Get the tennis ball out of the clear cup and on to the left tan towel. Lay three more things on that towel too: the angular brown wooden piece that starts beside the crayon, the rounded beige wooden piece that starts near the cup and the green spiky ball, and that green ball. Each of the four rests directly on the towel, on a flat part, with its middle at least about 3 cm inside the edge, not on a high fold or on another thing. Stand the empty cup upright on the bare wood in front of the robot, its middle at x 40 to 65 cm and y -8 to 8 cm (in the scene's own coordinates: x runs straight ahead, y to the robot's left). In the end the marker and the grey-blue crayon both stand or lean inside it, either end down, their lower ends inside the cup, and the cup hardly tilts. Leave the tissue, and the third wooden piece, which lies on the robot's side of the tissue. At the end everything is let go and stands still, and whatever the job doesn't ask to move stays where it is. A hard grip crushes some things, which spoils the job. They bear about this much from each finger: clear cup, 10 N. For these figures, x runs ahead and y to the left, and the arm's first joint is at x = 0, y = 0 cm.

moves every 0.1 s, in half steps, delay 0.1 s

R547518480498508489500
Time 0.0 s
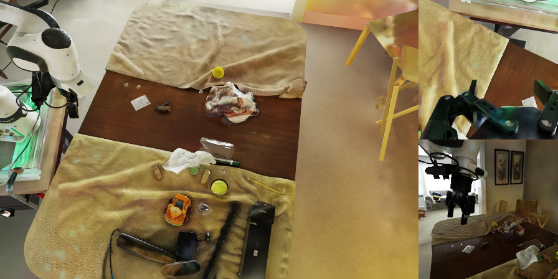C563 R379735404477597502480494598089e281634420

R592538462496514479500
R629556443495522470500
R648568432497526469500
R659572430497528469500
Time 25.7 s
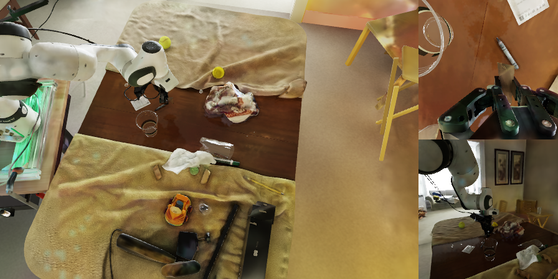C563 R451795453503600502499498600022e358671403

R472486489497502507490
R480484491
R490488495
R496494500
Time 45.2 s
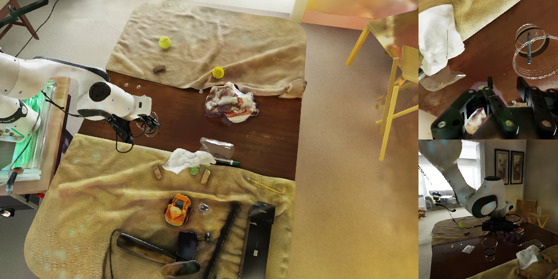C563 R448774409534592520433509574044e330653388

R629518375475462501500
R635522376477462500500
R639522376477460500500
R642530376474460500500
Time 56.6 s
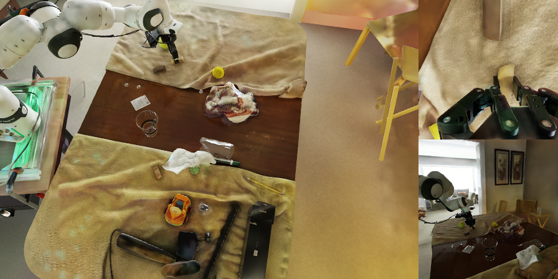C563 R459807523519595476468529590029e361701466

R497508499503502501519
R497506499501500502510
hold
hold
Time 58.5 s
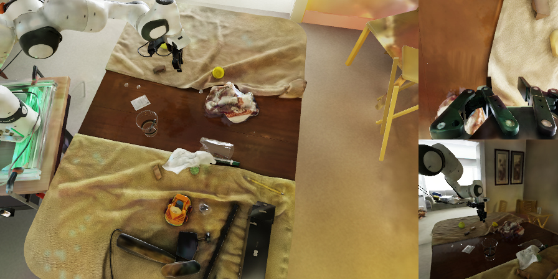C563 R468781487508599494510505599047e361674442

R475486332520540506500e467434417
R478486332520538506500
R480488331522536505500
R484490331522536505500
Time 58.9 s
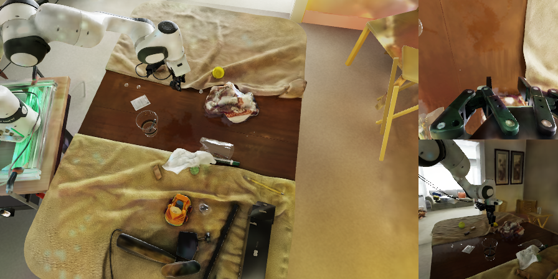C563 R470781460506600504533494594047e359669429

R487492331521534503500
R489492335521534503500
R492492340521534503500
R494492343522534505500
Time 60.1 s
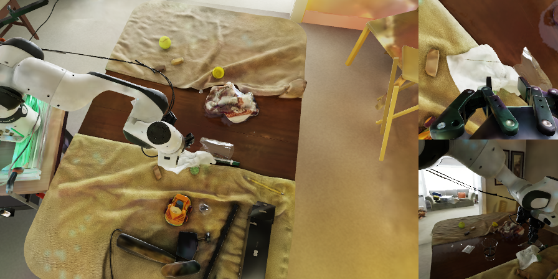C563 R475779379514594530581472551047e358678394

R544566388531546509500
R547600447529542508500
R547622497525536506500
R536592520517524504500
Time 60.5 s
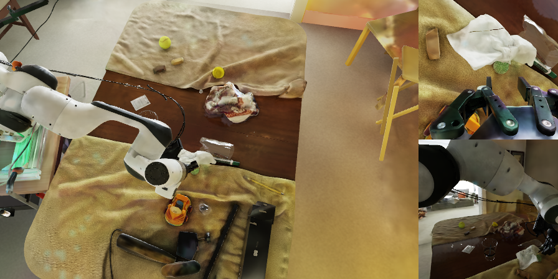C563 R479788362519590539590469529047e361694386

R527550521509514504500
R522510510506508501500e511538510
R515488502503506501500
R506486499
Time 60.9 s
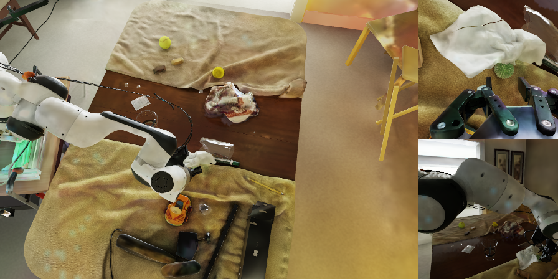C563 R482798365521588542592468521047e364706386

R498492501
R494496501
R494502501
R496504500
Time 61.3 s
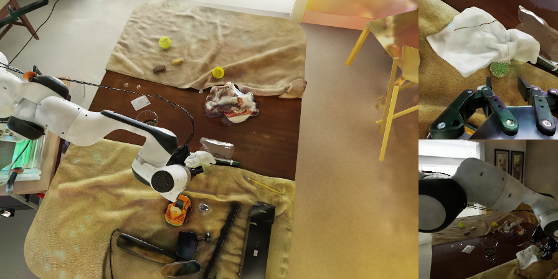C563 R483796365521588542593468520047e364706387

R498504501
hold
hold
hold
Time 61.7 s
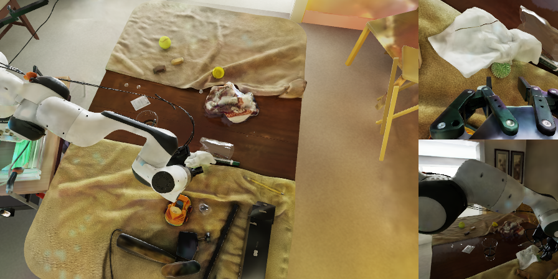C563 R483797365520588542593469520047e364707387

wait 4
R503522512
R508544524
R513560532
R518568533
R524560523
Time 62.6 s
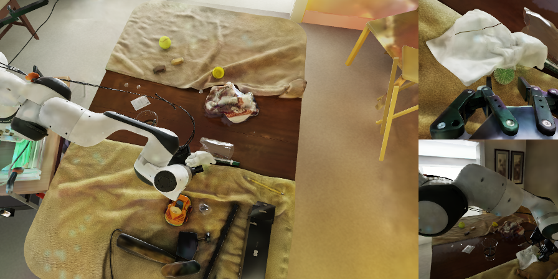C563 R482802369518588544593470520047e365710388

R525548513497504495500
R523528502497504495500
R520514495497504495500
R515508491497502495500
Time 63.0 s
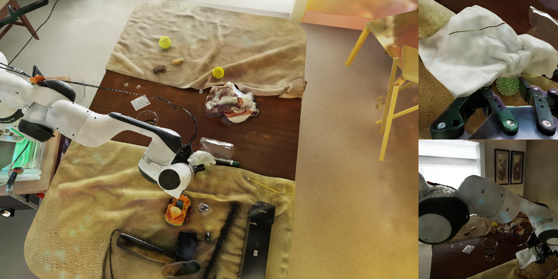C563 R484808372518588544593471520047e366716390

R511506491
R509506492
R507504493
R506504494
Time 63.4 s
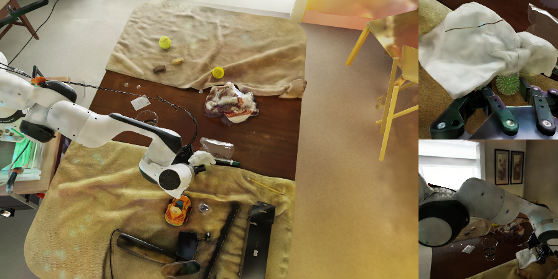C563 R485809372519588544593470520047e366717390

R505504497
R505502497
R503502498
hold
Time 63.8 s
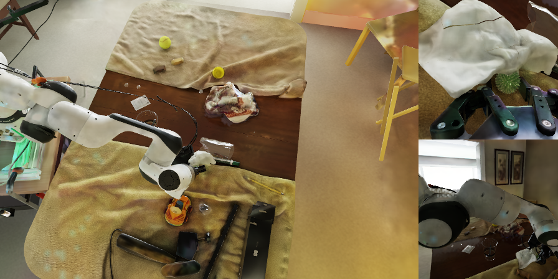C563 R485809371520588543593469520047e366718390

hold
hold
hold
hold
R498502501500500500460
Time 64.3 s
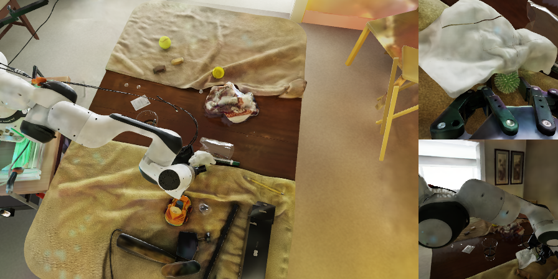C563 R486809371520588543593469520047e366718390

R498504501500500500460
R498504501500500500460
R496504500500500500465
R491490485500500500472
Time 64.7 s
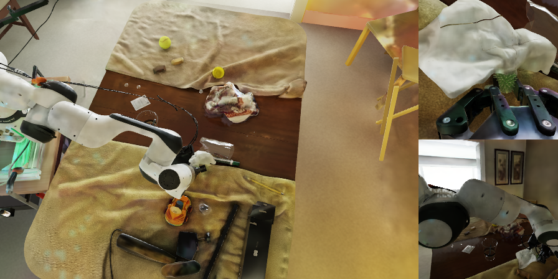C563 R486809371521588542593468520028e366718390

R487478471501500502472
R479450459501500502472e490460480
R475424452
R468402452
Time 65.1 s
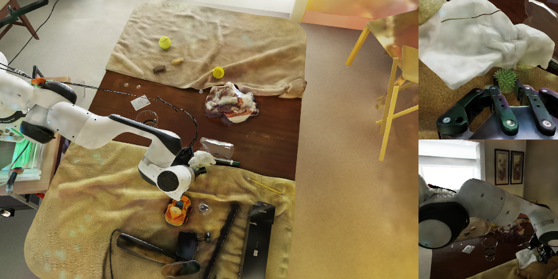C563 R486807368523588542593467518028e366717389

R459390460503496505490
R459416479504494507490
R459446495503494508490
R464474506504494510490
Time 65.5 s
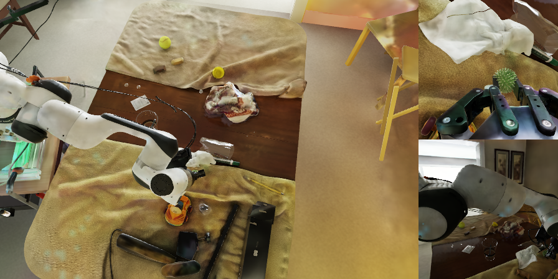C563 R486795360525588541592466518028e364711386

R465490512504494510490
R469494510503494508490
R469492507503494508490
R473490505501496506490
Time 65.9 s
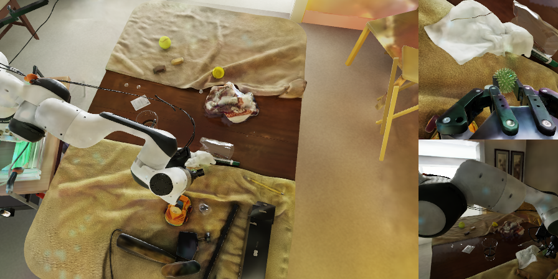C563 R484793361523588541592467519028e364708386

R477492505503498505490
R484498505
R490504504
R498506504
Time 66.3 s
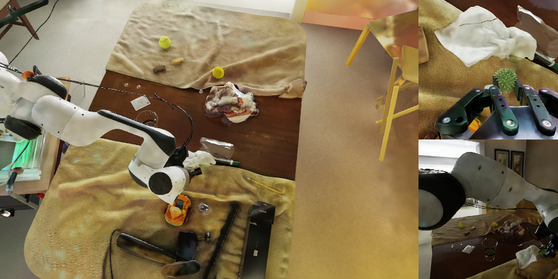C563 R481792361520589542593469520028e363704386

R504506502
R507502503
R510498501
R510498501
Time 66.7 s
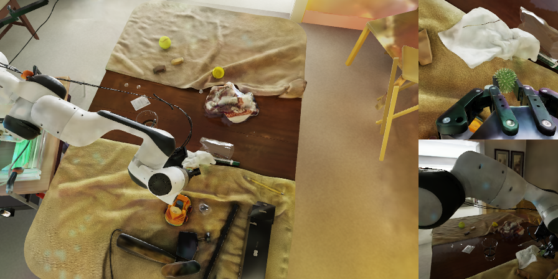C563 R480792362519588543593470520028e363704385

R509500499
R508500497
R508500497
R508500497
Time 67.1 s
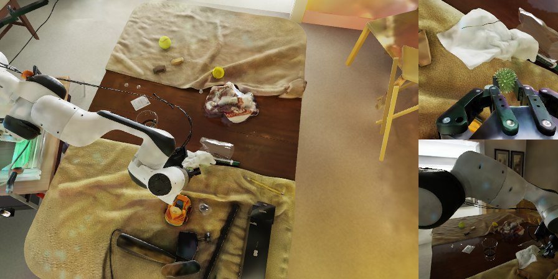C563 R481792362520588543593469520028e363704385

R507500496
R505502497
R506504499
R504504500
R504504500
R499464529500494500490
R496424559500486500490
R486420610500482500490
